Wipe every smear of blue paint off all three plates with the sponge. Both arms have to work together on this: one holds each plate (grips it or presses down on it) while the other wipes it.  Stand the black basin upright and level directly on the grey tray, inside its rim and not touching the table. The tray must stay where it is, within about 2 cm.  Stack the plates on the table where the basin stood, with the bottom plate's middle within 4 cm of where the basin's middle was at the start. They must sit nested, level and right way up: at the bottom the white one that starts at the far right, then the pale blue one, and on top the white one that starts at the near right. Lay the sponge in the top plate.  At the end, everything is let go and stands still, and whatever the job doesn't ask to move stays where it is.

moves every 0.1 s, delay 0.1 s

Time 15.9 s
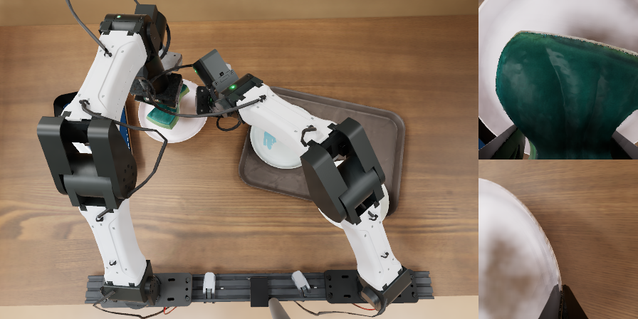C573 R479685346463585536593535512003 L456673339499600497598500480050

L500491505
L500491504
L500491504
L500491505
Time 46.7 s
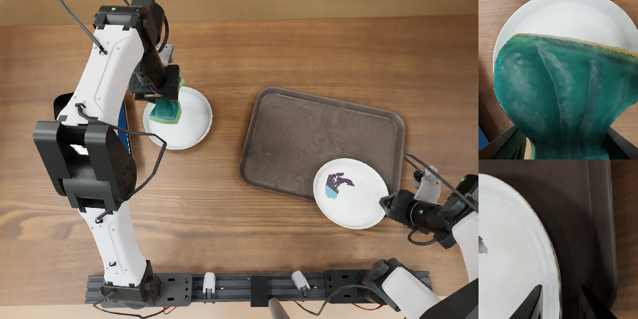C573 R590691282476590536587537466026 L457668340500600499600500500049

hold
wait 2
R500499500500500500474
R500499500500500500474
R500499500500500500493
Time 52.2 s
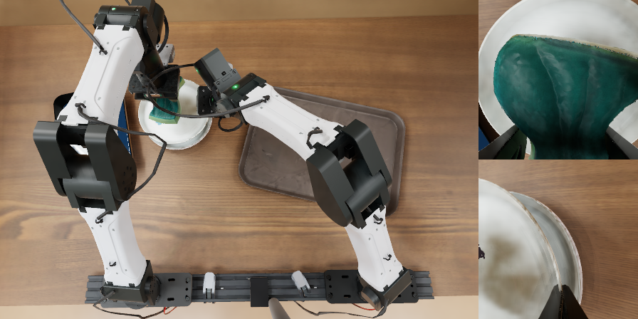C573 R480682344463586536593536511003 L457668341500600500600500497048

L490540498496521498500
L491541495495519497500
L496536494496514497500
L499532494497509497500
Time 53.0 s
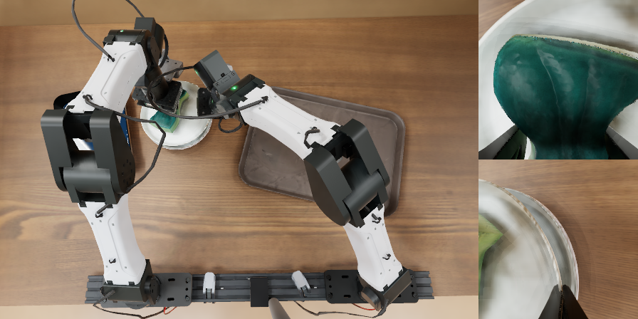C573 R481684344464586536593534512003 L454684342502600500597498475048

R500490504501501503498 L508499485
R499489504501501503498 L511499489
R498490502 L513499495
R498490502 L515499500
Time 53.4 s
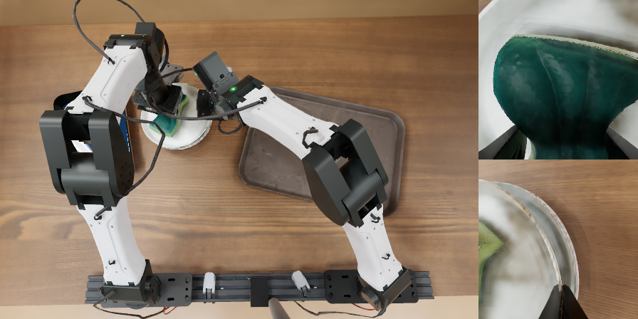C573 R480685343465587535594533512003 L454685340502600498597498475048

R498490502 L515499505
R498491501 L513500511
R500492499 L507503510
R500493499 L502504509
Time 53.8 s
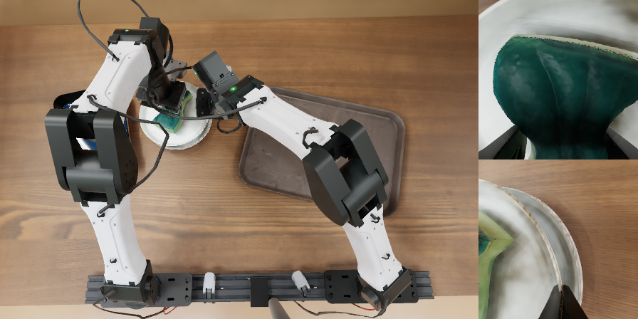C573 R480684344464586536593535511003 L456684342502600499597498474048

R500493499 L498504505
R500494499 L494505502
R499495498 L492505496
R499495499 L489506492
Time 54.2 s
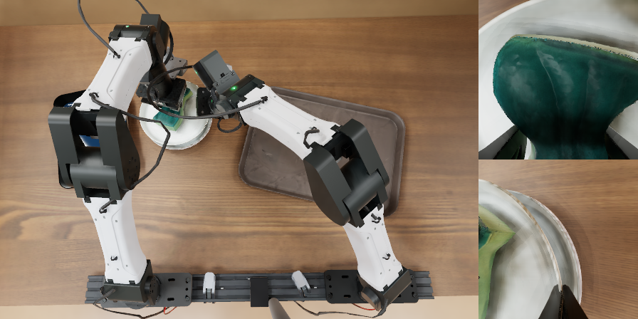C573 R480684344464586536593535511003 L456683343502600498597497474048

R499496499 L490506487
R498495500 L490505482
R497494501 L492503482
R498494502 L496503481
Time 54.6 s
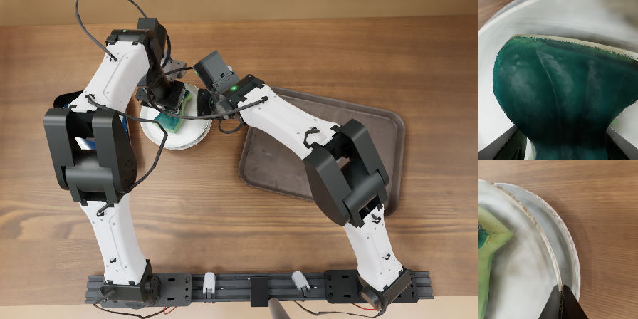C573 R480684343464587534593534512003 L456684342505600499596495474048

R500495503 L501503485
R501495504 L506503487
R502496504 L507504493
R502497504 L510505497
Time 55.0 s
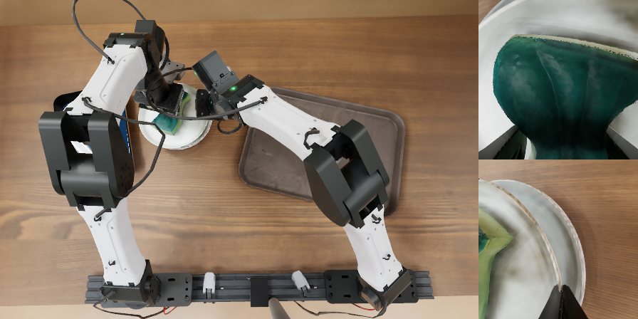C573 R479684342463586534593535513003 L455683340504600500596496474048

R502497504 L510504503
R501499503 L509506507
R500503500 L506511506497500499500
R499505497 L501513504496500499500
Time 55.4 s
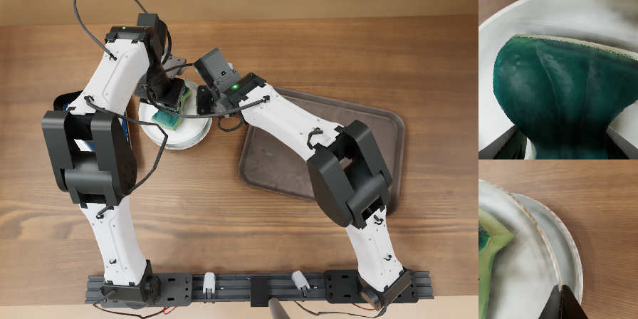C573 R480681344463585537593535512003 L456681343503600501596498473048

R497505496 L497513500496499499500
R497505496 L493513498497499499500
R497505496 L491513493
R498505497 L489513489
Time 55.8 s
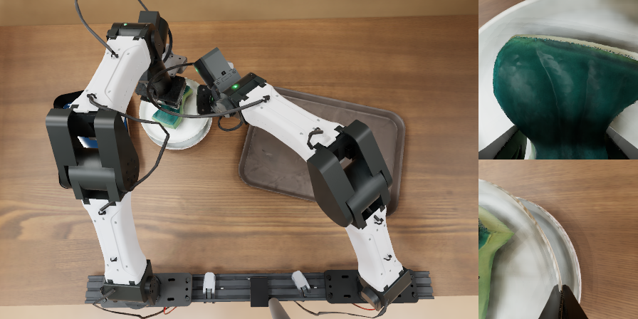C573 R481681345464585538593535510003 L457681344503600500596497473048

R498505497 L489506489
R498505497 L489498489497500501500
R498511498499499498498 L493484489498500502500
R499518499499499496498 L496471490499501504500
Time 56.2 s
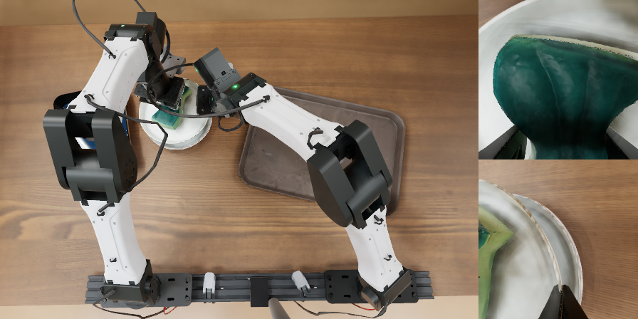C573 R480681344462585536593536512003 L456681343504600499596496474048

R502523503500501493498 L501467491501501503500
R504530505501502491498 L505466496504500503500
R507534503501502490498 L506472498505500502500
R510538501499502489498 L506479500505500501500
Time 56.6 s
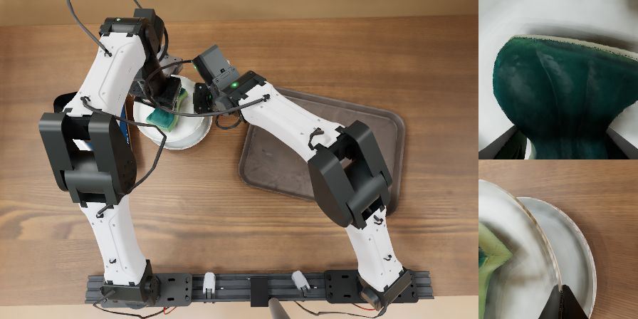C573 R477679345459583537591539514003 L455676339500600495597499474048

R512541499498503488498 L504483501504500500500
R512541498497503488498 L503484501504500500500
R513541498497503488498 L503484501504500500500
R513541498497503488498 L503484502505500500500
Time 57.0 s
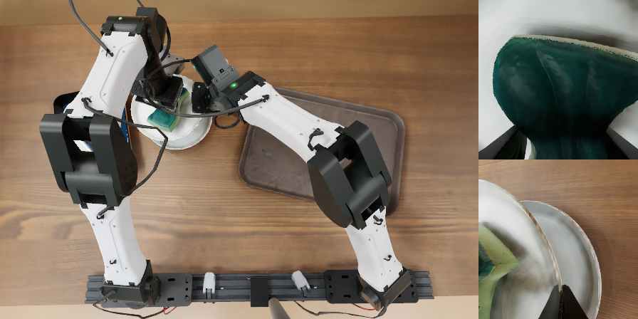C573 R477679345458583538591539514003 L456675339500600495597499474048

R513538498497502489498 L503485502504500500500
R511529498498502491498 L502489501503500500500
R508515499499501494498 L501496501
R504505500500500497498
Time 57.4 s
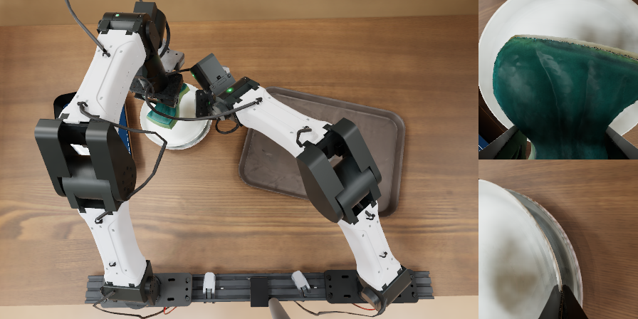C573 R479688345466587536594532511003 L456671340500600499597500474048

R502502500
hold
hold
hold
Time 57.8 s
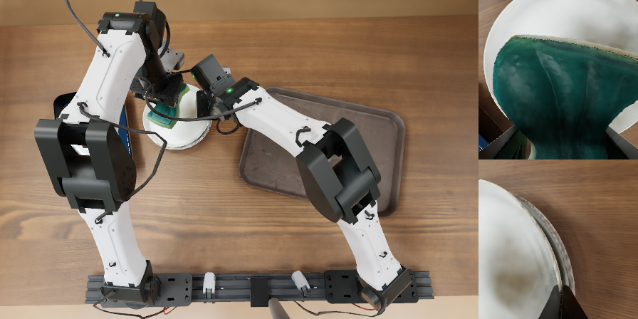C573 R480688345468587537595530512003 L456671340500600499597500474048

hold
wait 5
R500500499500500500524
R500501499500500500524
R500501499500500500516
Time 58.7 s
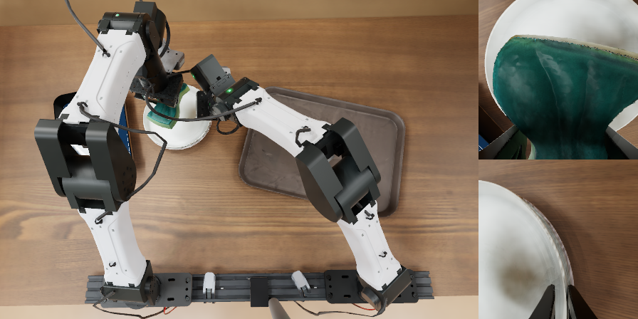C573 R480688345468587537595530512018 L457671340500600499597500474048

R500501499
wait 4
R501493499
R503485499
R504470500
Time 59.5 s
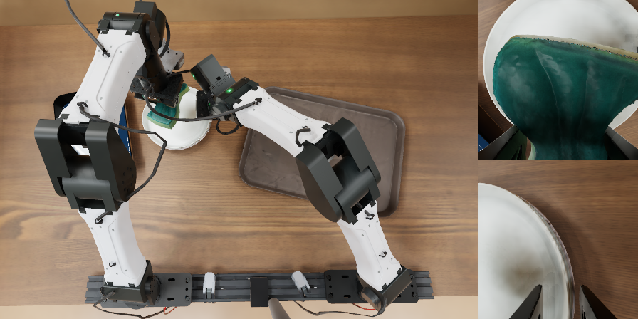C573 R480688345468588536595529512026 L456671340500600499597500474048

R503454503
R503432508505500504500 L500507500
R505416509507500505500 L500514500
R522417497509501504500 L500529500
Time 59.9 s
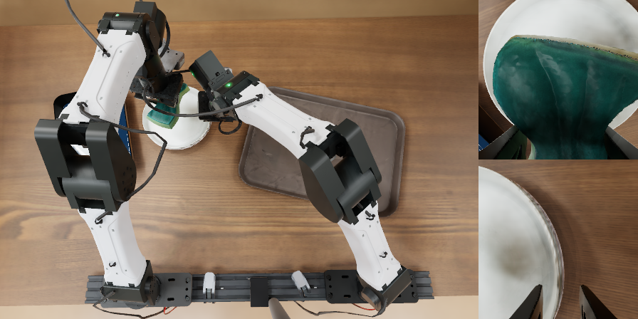C573 R483686342473591531596525510026 L456671340500600499597500474048

R539423488512502503500 L499542497
R559440475511503499500 L499546494496501500500
R568456470511504496500 L499546492495500500500
R572467468510504493500 L498543491494500500500
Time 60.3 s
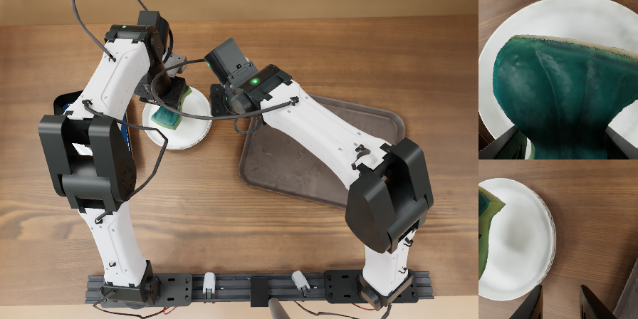C573 R494665335471588537596526512026 L457679342500600504597501474048

R572470467510504493500 L498541490494500500500
R571468467511504493500 L498531491494500500500
R572468467511504493500 L498524490494500500500
R572469466511504492500 L498519491495500500500
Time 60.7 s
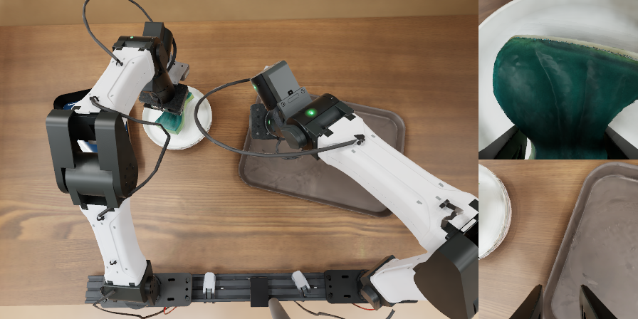C573 R516658322478587544597520511026 L457686342500600503597500474048

R573473464510504492500 L498518491495500500500
R572475463509504491500 L498518491495500500525
R572477463509503491500 L498517492495500500525
R570477464509503491500 L498515493496500500513
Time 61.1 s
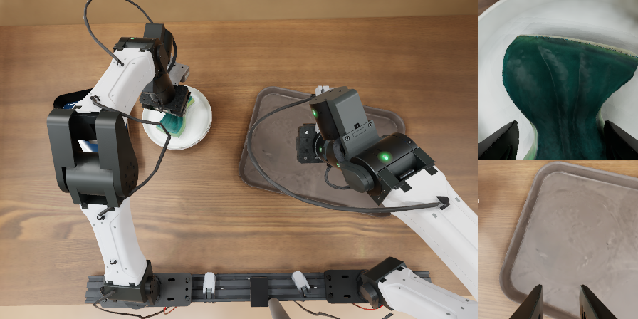C573 R538649309485584553599513508026 L457687341500600502597500474066

R569479462509502491500 L498510495
R561482466508501491500 L498497498
R553485468506500492500 L499485500
R537490475504498494500 L499466501
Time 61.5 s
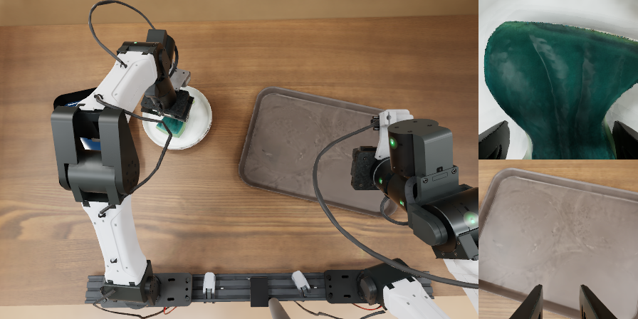C573 R561641297495579561600505502026 L457690339500600498597499474072

R526495480502496495500 L499448505
R512499488500495497500 L498439512508492500500
R504502492499495498500 L498438513511484500500
R499502495499496499500 L491445502512473500500
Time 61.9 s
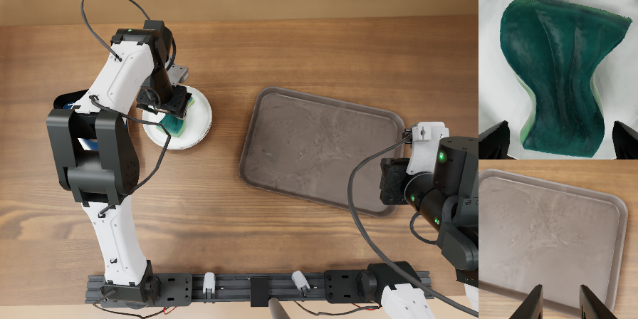C573 R570639292499577564600500502026 L456682337500600493597499476072

R500502495 L484451496514465501500
R501502495 L476463483513460501500
R501502495 L468476476511456501500
R501501496 L464484470509455501500
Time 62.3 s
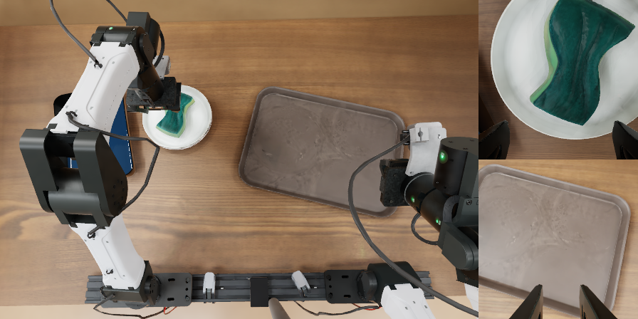C573 R570639292497578563600499505026 L454672336500600502600500501072

R501501498 L464485470509455501500
L465484470510456501500
L466483471511456501500
L466485470510456501495
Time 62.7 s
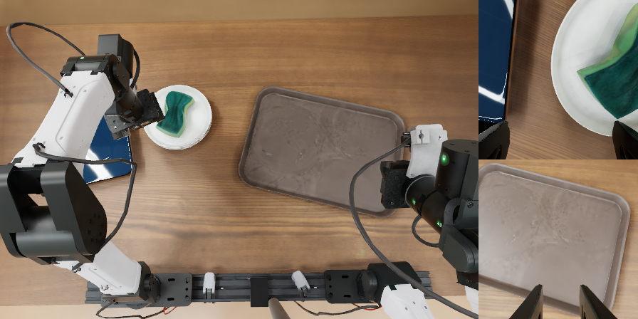C573 R570639291497578563600500505026 L442672324496600508588499548072

L467486469510456501495
L468488468510456501490
L469488467510456502490
L470489467510456502490
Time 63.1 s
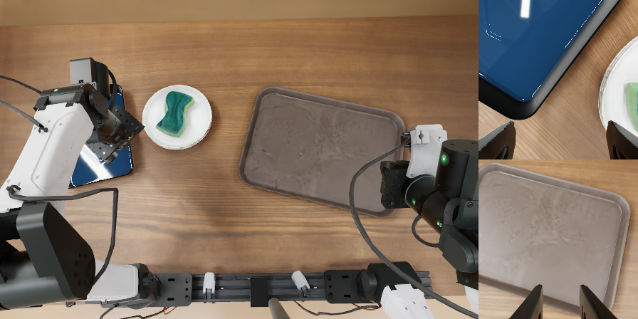C573 R570639291497578563600500505026 L433671313491599512560495580062

L470490466510456502490
L470491465510456502490
L470491465510456502492
L472491469509460503500
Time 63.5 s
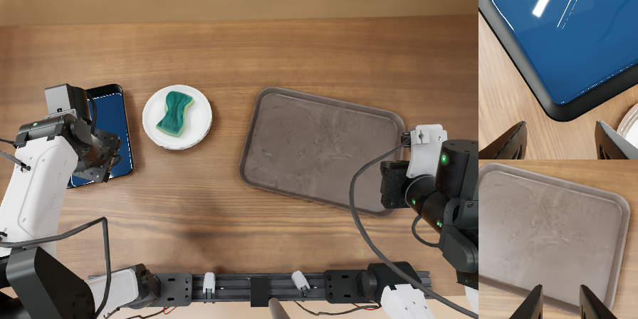C573 R570639291497578563600500505026 L424671301485598514522490597047

L475492473509463503500
L480493479508471503500
L484493484506477502500
L489492491505485502500
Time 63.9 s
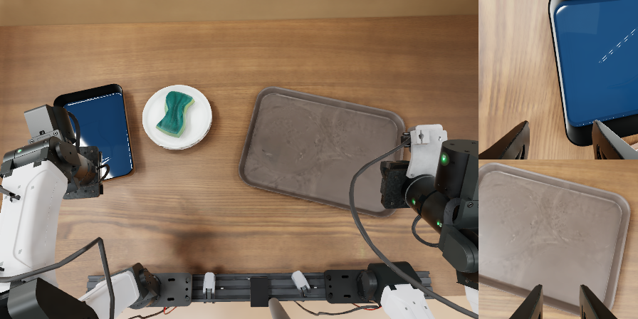C573 R570639291497578563600500505026 L417671293479597513488484598044

L492492495504491503500
L495492497503495503500
L495492498503496503500
L495492498503497503500
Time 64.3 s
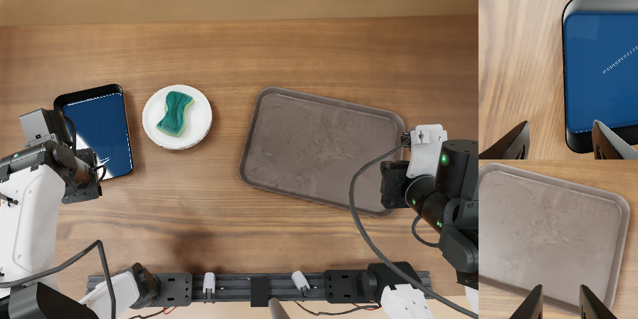C573 R570639291497578563600500505026 L416671291478597513481483597044

L495492498503497503500
L496494498502498502500
L497497499
hold
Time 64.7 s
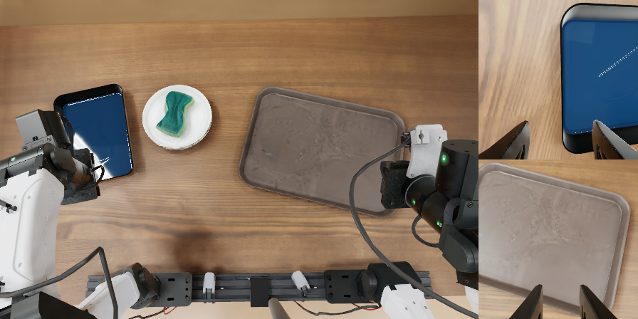C573 R570639291497578563600500505026 L415669291476596514479481596044

hold
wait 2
L499506502
L498513504
L497527506
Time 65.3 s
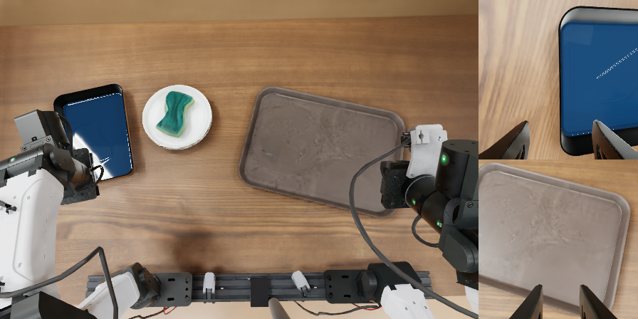C573 R570639291497578563600500505026 L415669292475596516479479595044

L496539507
L497543505496500498500
L498540502495500498500
L499535500496500498500
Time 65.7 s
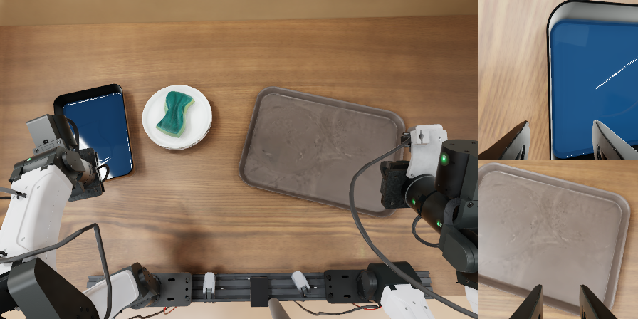C573 R570639291497578563600500505026 L412679296474595517478477595044

L499532499496501498500
L500529497496501498500
L500527497497501498500
L501519497497502498500
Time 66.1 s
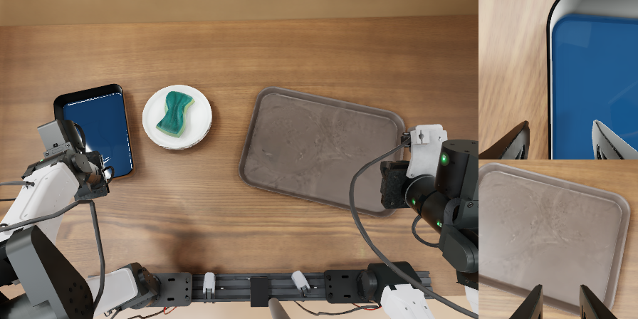C573 R570639291497578563600500505026 L411687297474595516477477595044

L503513496496502498500
L503508498497503499500
L503507498497503499500
L503507498497503499500
L503507498497503499500
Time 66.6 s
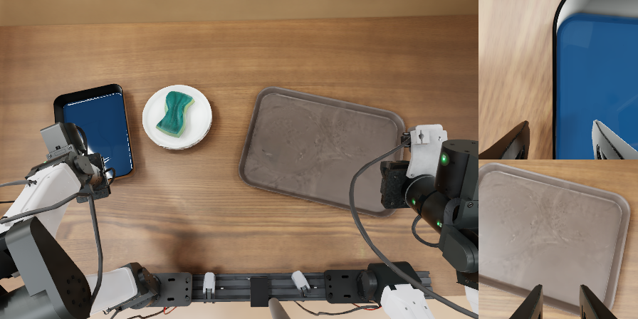C573 R570639291497578563600500505026 L411690296475595516476478595044

L503506498498502499500
L502504499
L502502500
hold
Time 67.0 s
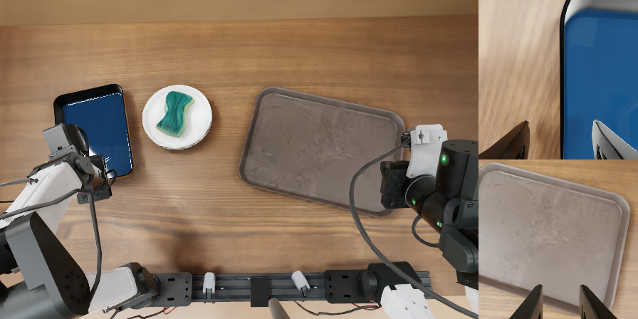C573 R570639291497578563600500505026 L411692295475596514478480595044

hold
hold
L500500501500500499460
L500500500500500499460
L501500501500500500481
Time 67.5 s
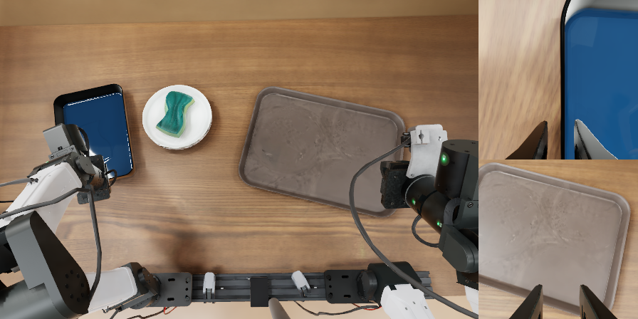C573 R570639291497578563600500505026 L411692295475596514478481596020

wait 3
L500491500
L500482500501500500498
L500463502
L499447504504500501498
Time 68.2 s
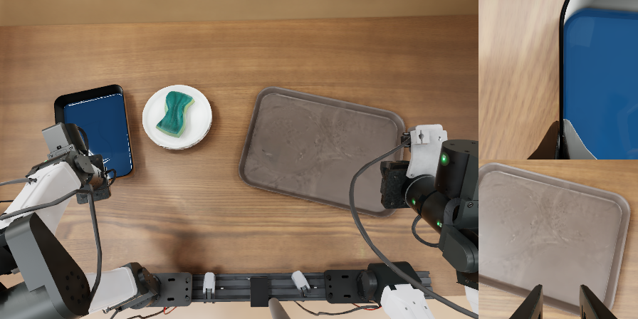C573 R570639291497578563600500505026 L412690294476596512477482596003

L497435511508501502498
L495427519512502504498
L513435531515512505498
L532446539516522505498
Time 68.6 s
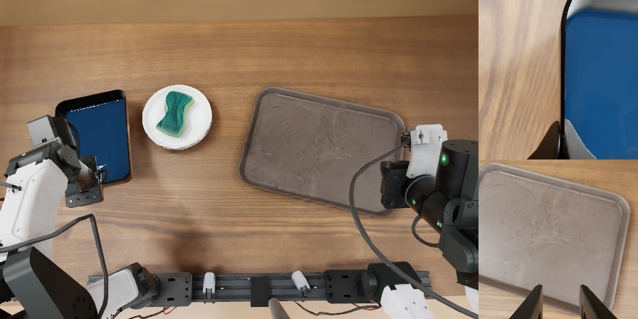C573 R570639291497578563600500505026 L414680289480598505478491597003

L555463539513532503498
L565474536511536501498
L569478536511537499498
L571480535510538498498
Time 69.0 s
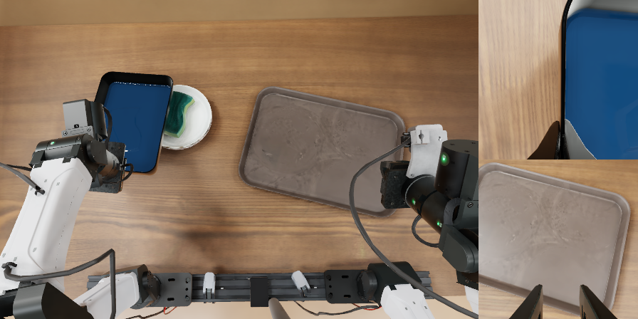C573 R570639291497578563600500505026 L433672298483597517514485598003

L572481536510538498498
L574482538510539497498
L575482540509539496498
L578480540509539495498
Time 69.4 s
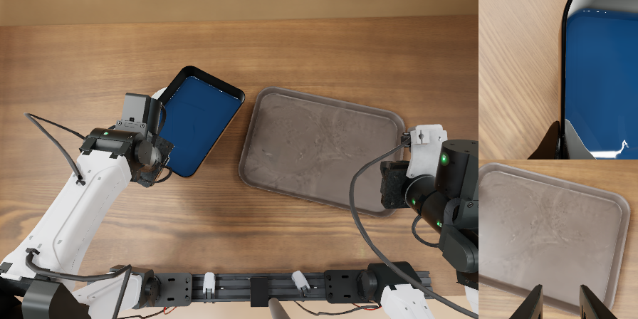C573 R570639291497578563600500505026 L455673304493597522554485583003

L580480539509540494498
L583480538509541494498
L584480537508541493498
L586480536507542492498
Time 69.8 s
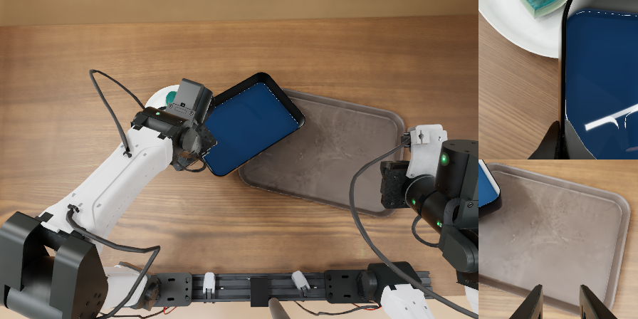C573 R570639291497578563600500505026 L479674312503597522584485553003

L587479535507542491498
L588479532506543491498
L588483528505543491498
L588487526504543491498
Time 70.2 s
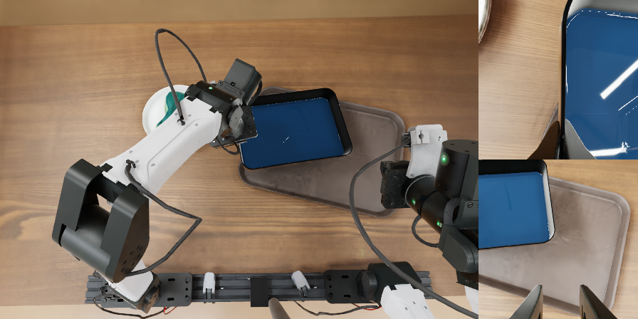C573 R570639291497578563600500505026 L503675321513597518598484513003

L569507520504534492498
L551524514504524493498
L530527508504514494498
L521522507503507494498
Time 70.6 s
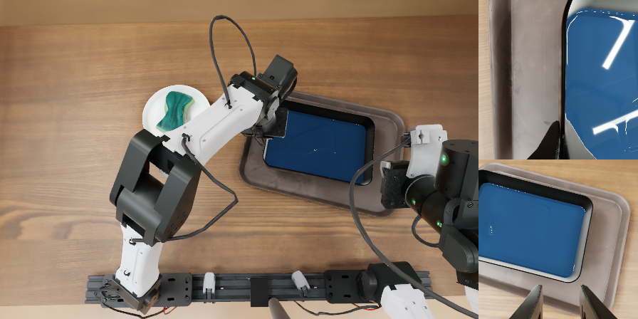C573 R570639291497578563600500505026 L520685326519597512597484481003

L515513503503504495498
L510516498500502497498
L508512496
L506508497
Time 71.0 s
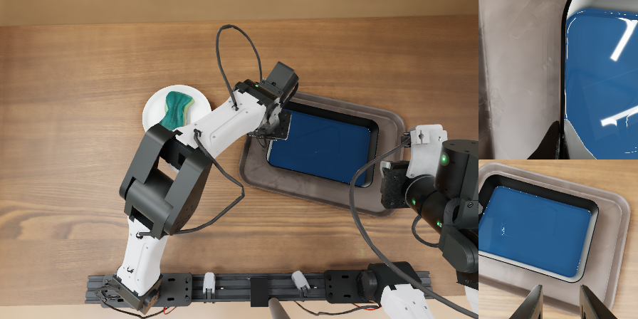C573 R570639291497578563600500505026 L523690328523596515595481477003

L504505496
L504505496
L504505496
L504504497
L503504497
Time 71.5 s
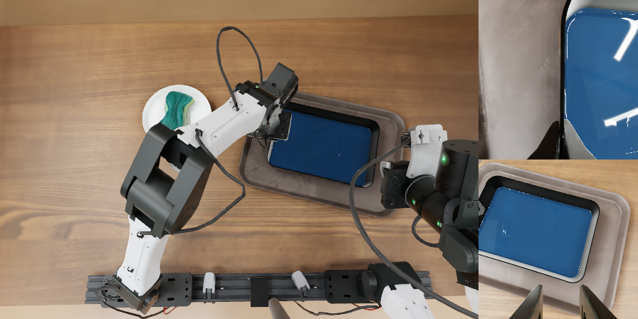C573 R570639291497578563600500505026 L524691328524596514595480477003

L502503497
L501502498
L500501498
hold
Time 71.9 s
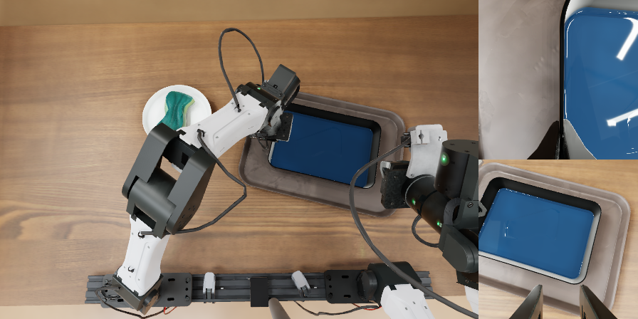C573 R570639291497578563600500505026 L524692328524596514595480476003

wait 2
L500501499500501500540
L500501499500501500540
L500499501500500500528
L499497504501499499506
L498497505
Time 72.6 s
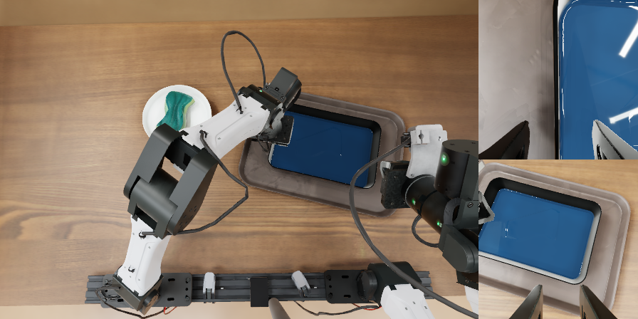C573 R570639291497578563600500505026 L525693326523596513595480475046

L498497504
L499497504
L499497504
L500497503
L500497503
L501491504
L502484505502500499500
